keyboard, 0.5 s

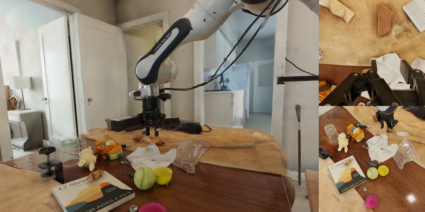R -39 210 763, 3 100 1, 88 -2 -47, 43. Camera 297, 0 11 99, 100 3 0

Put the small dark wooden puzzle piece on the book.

> d21 f16 w32 x1
